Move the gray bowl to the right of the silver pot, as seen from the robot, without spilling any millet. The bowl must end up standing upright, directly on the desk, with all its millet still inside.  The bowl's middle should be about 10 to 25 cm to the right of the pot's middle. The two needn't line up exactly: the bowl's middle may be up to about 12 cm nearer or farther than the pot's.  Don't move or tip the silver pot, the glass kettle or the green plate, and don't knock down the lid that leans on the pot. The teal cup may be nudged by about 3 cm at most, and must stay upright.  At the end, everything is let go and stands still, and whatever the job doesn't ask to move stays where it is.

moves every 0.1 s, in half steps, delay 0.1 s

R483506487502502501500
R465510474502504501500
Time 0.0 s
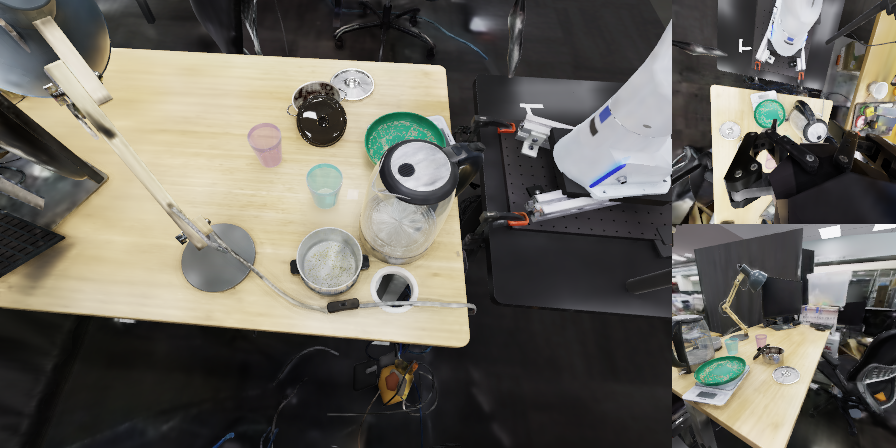C563 R567555369510598482504482402089e677490360

R431522446506510500493
R404532422508514501493
R381544403509518499490
R368548391509520499495
R362550385510522497491
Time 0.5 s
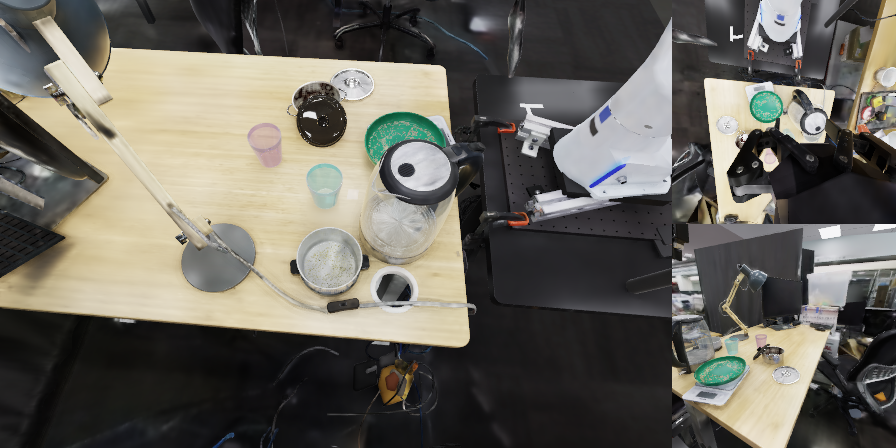C563 R554561357507599486498486401078e669486359

R359552382510522497495
R362558380510524497491
R362564379509524499494
R367572378509524499490
R371578378509522499494
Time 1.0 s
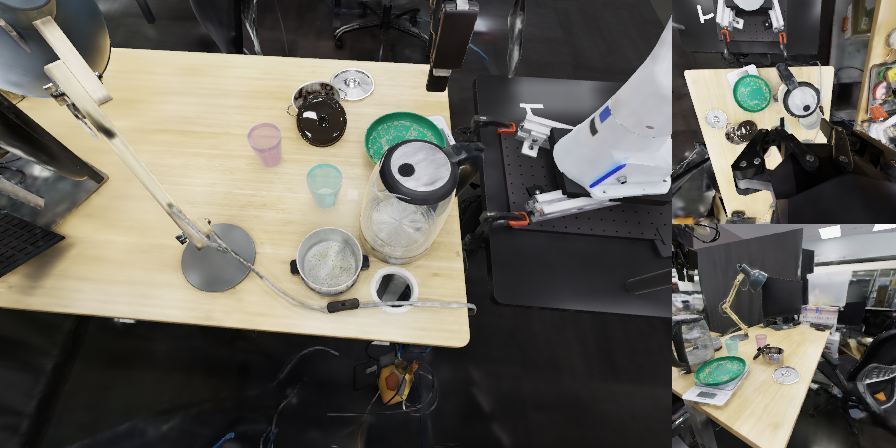C563 R532572336505600493485493401064e645481357

R377588384511522500492
R379596387511522500495
R385610392511522500491
R390620396511522500500
R398632403511522500500
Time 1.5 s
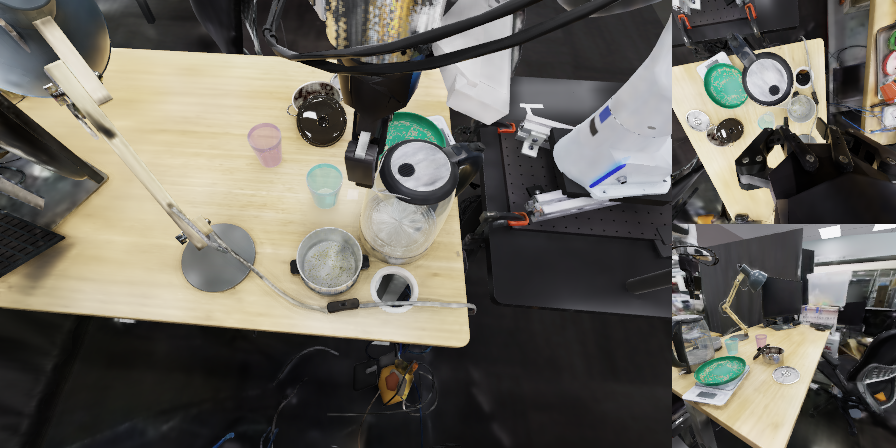C563 R513590315503600499472500404052e618483353

R406642410513522501500
R416648423511522500500
R425650433510520502500
R436636450506514500500
R445622464504510501500
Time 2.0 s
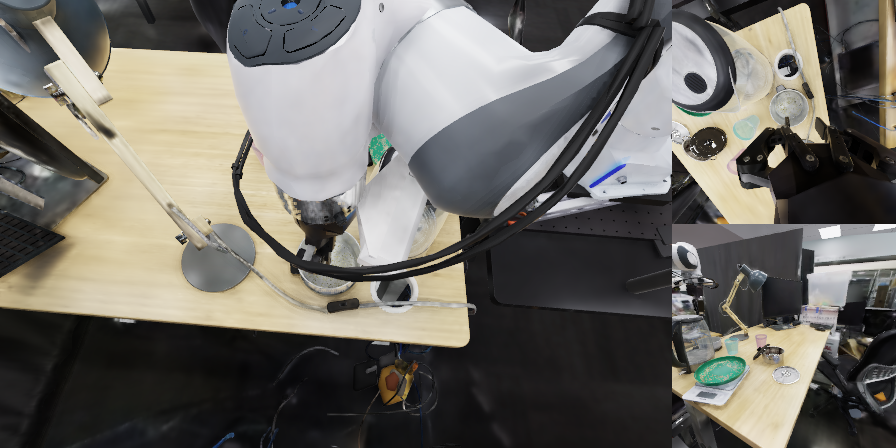C563 R502617300504600505461506408050e593495347

R455592476503506503500
R463566486
R471534491
R477512493
R480500497
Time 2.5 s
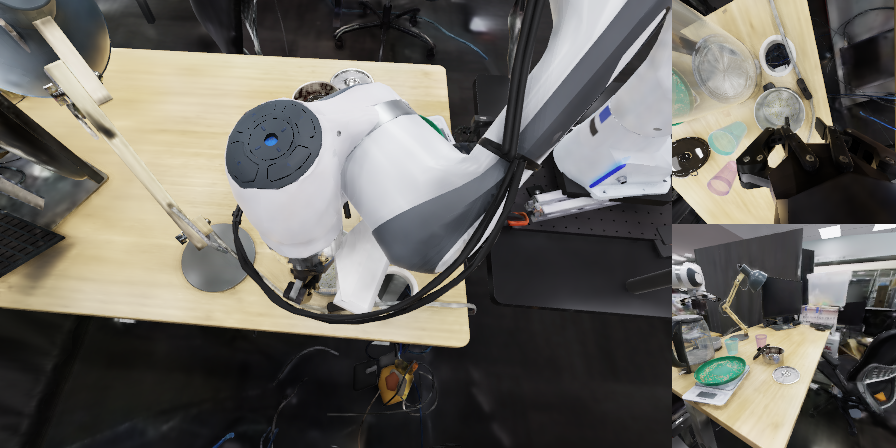C563 R497634296505600505459507409050e582504343

R482496497
R488498498
R494502500
hold
hold
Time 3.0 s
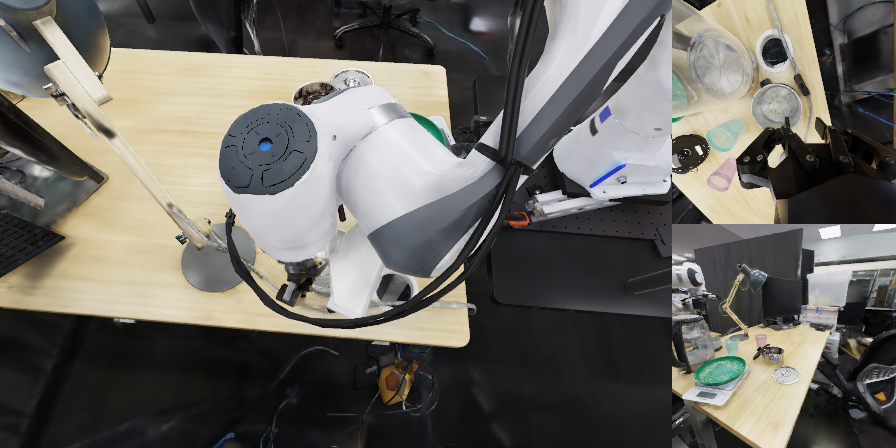C563 R495633296503600506458507410050e582505342

hold
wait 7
R503518499
R501540496
R500570494500500500495
R497594490500500500495
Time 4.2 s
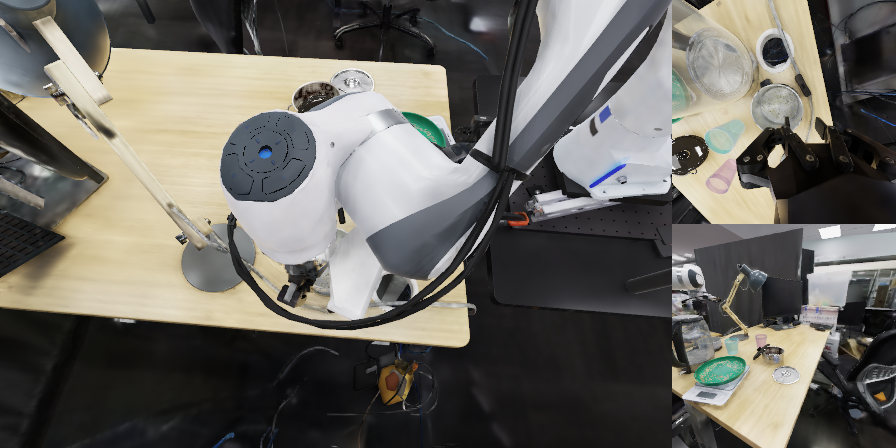C563 R495636296504600507458508410049e580507342

R495598492500500500494
R491592490
R488570491
R488550493
R487530495497500503460
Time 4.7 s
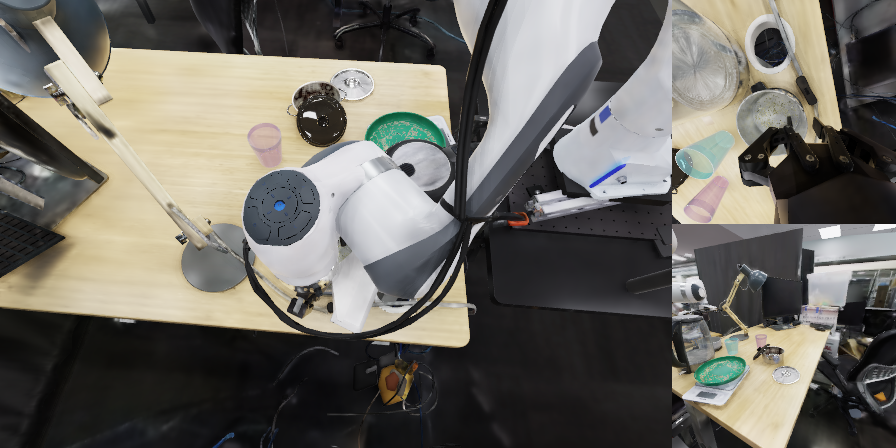C563 R496652295505600508458509410043e575514339

R489514496497500503460
R491506496499500504462
R493502497499500504471
R493502497499500504481
R496504499499500502491
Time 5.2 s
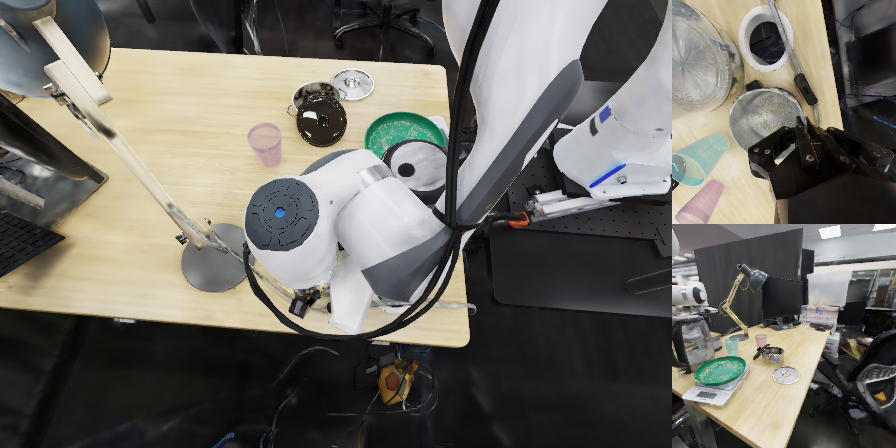C563 R495654295504600507458508409007e574516338

R496492499
R496480499
R490452498
R485426499
R482400502
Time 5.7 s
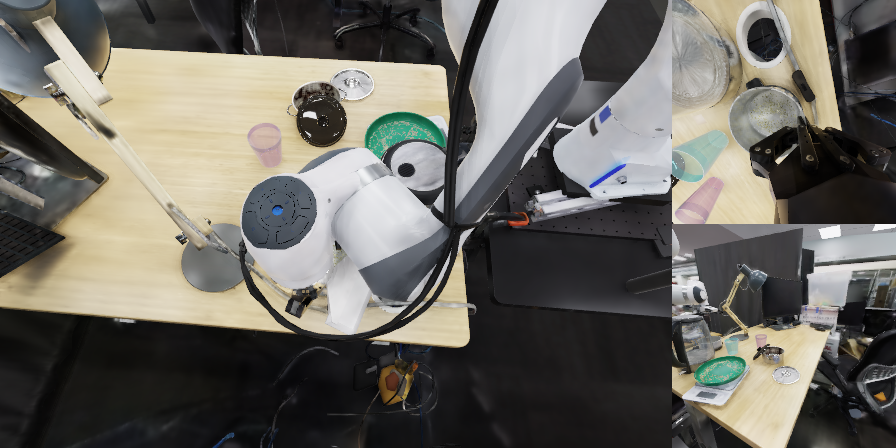C563 R493652294502600506458507409004e574516338

R484384507
R491390507
R497406507498498493496
R506438507499498491496
R515462506497498490496
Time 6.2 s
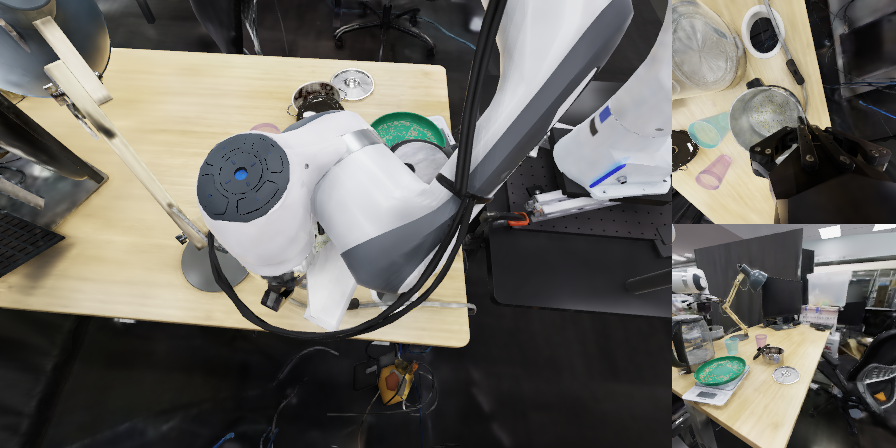C563 R487637294500600507457506410004e577511339

R518478505497498490496
R519484505497498490496
R519484505497496490496
R519484505497496490496
R514482503498498493496
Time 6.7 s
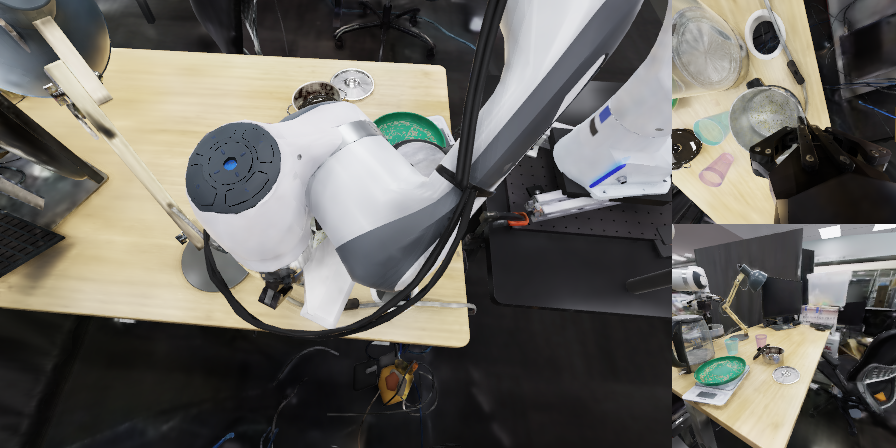C563 R487635295501600507457507410004e578510340

R510484502
R506488500
R504496500
hold
R502504501
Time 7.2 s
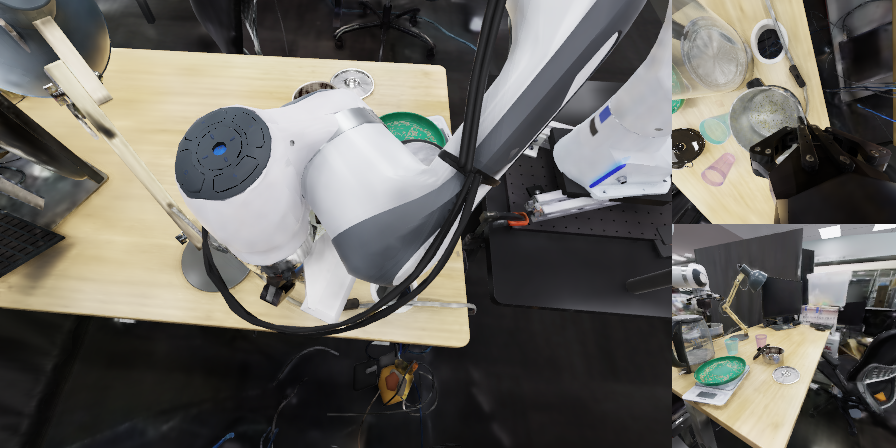C563 R489633295504600506458508410004e578509341

R502504501
R502504501
R502504501
R502504501
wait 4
R492488516
R486474531
R474456567
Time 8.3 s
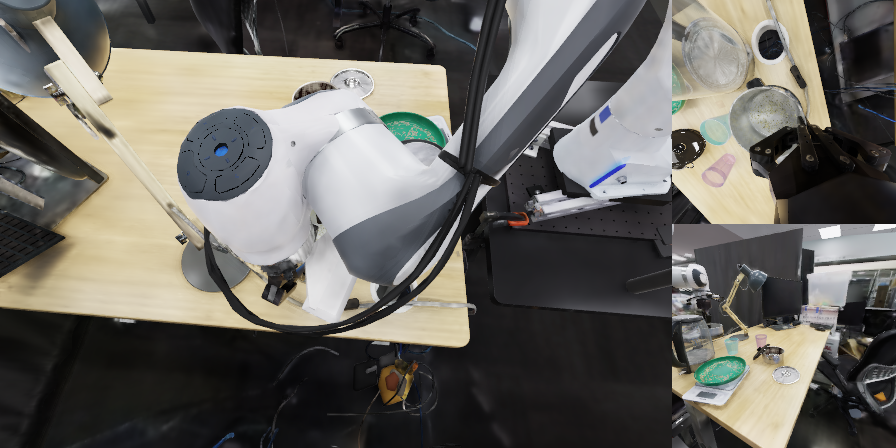C563 R489633296504600507458508410004e579509341

R466442598
R464440634
R466442656
R470454668
R475462670
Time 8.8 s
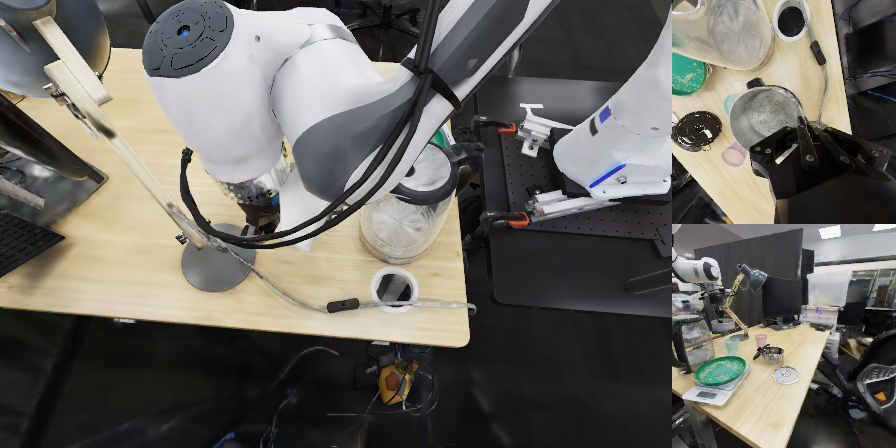C563 R481625317503600506457507410004e580506349

R478472669
R478476667
R479480666
R479484666
R477486665
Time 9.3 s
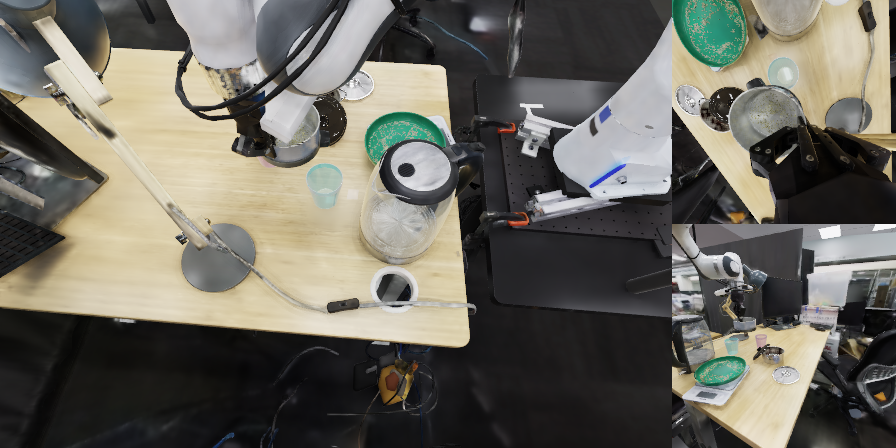C563 R475620351503600507457507410004e581503359

R475486666
R473488665
R468492666
R464498666
R461504667
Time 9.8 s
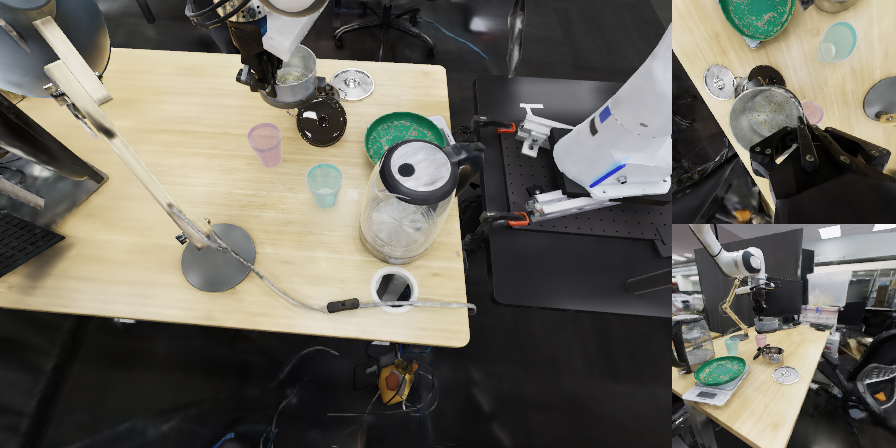C563 R473618385503600507457507410004e581504369

R459510668
R458514670
R460540660
R460564649
R461598613
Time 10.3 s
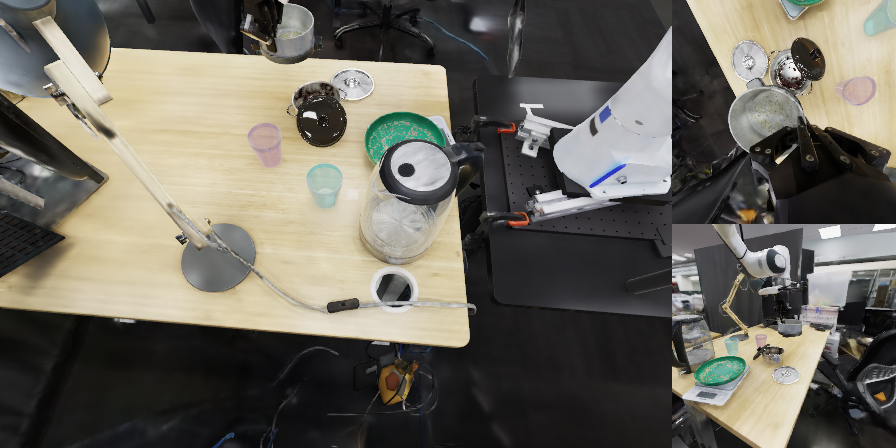C563 R470619417503600506457507410004e576512379

R461622584
R462630550
R460626532
R461612519502496505496
R465598514502496505496
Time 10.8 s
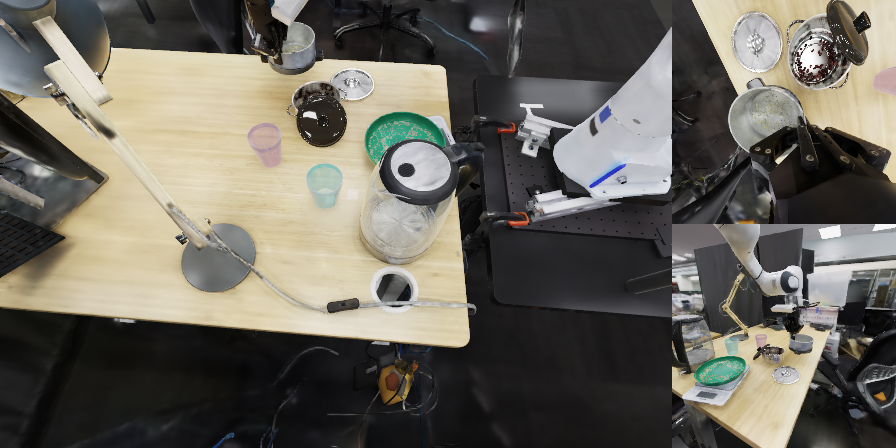C563 R469640430506600505457507410004e569526387

R469580514502498505496
R472568513502498505496
R473550513504498506496
R473540513504498506496
R475528514504498506496
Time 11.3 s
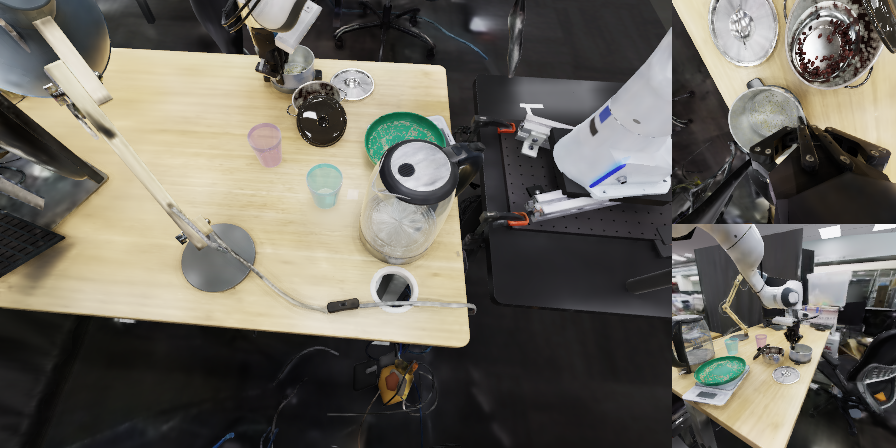C563 R468653430505600504457506410004e566535388

R476520512503498503496
R479520511503498503536
R481522510503498503536
R484522509503498503533
R484518509503498503524
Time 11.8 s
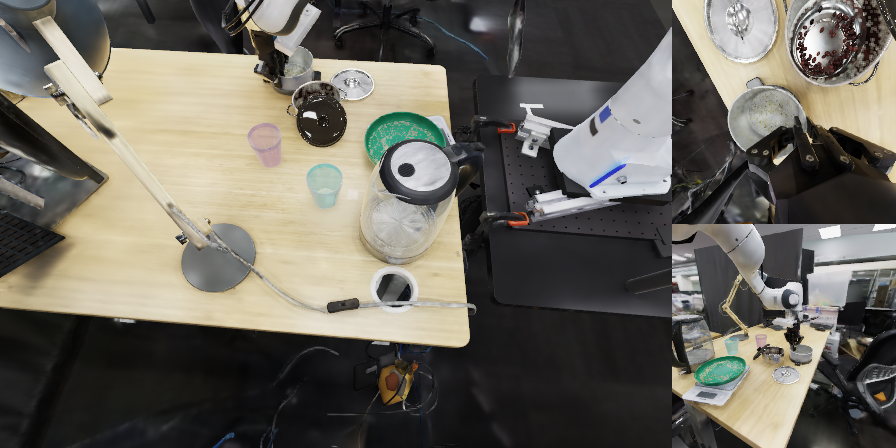C563 R468654430505600505457506410021e565536388

R482498508503498503523
R480480507503498503514
R481446505503498503522
R485416501504498501517
R491392496502498501529
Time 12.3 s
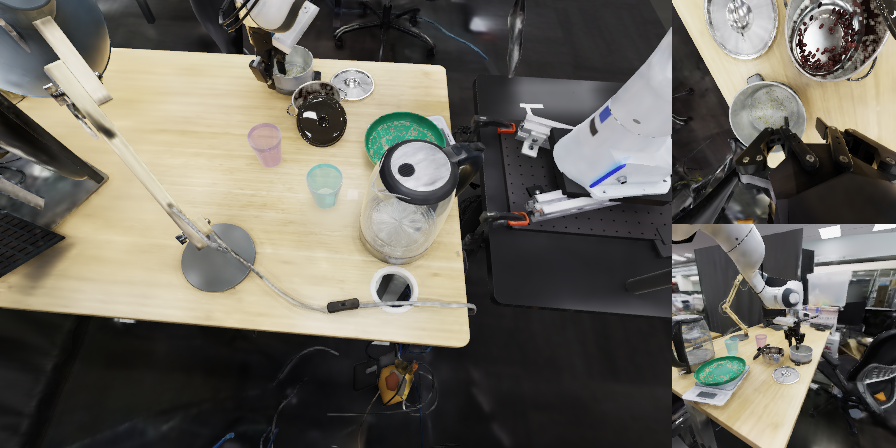C563 R466651431503600505457506410057e566535388

R497382492501498498519
R502400490501498496520
R506422490501496496510
R508460490501496496508
R509486493
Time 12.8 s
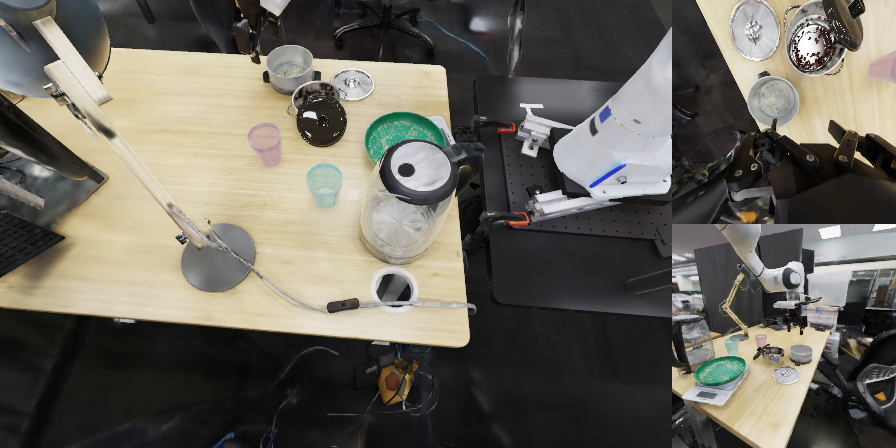C563 R463632431502600506457506410089e569527386

R510502495
R510506497
R507502498
hold
hold
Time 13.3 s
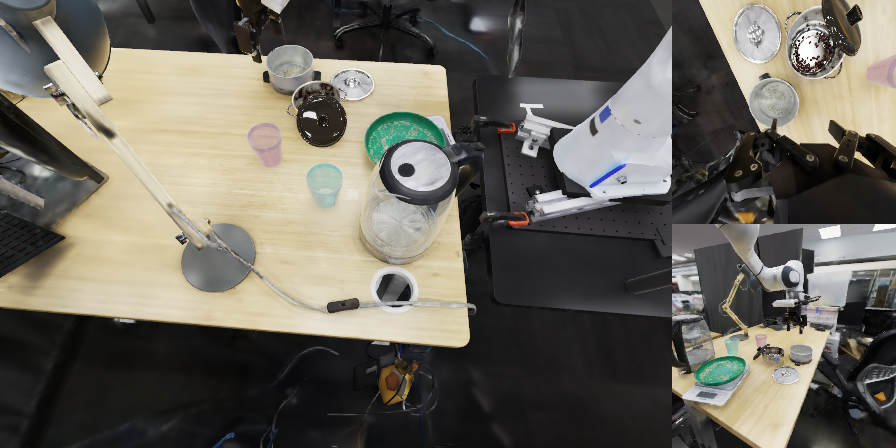C563 R465631430503600506458507409089e569526386

hold
hold
hold
hold
hold
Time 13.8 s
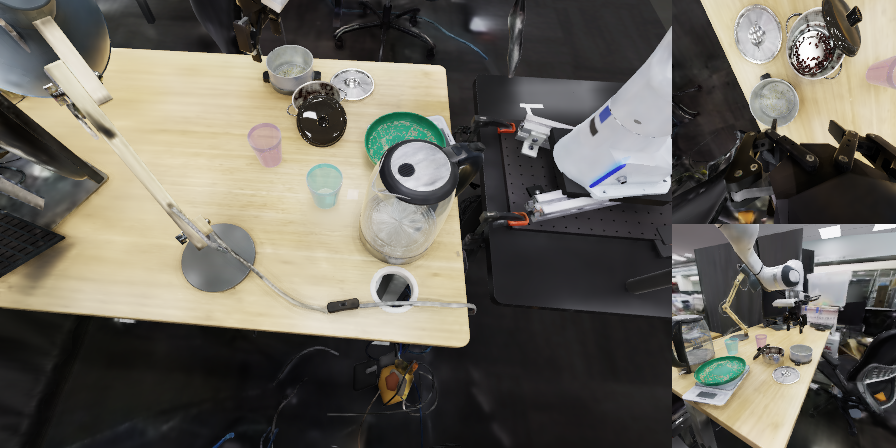C563 R465631430504600506458507409089e569526385

hold
hold
hold
hold
hold
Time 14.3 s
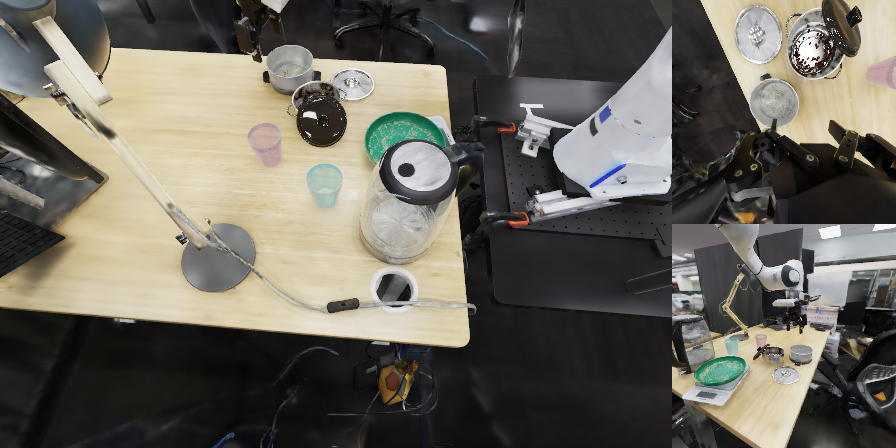C563 R465631430504600506458507409089e569526385

hold
hold
hold
hold
hold
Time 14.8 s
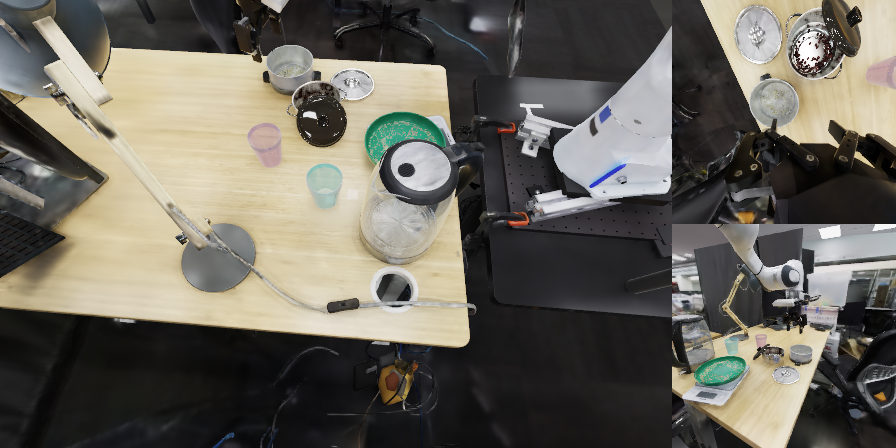C563 R465631430504600506458507409089e569526385

done
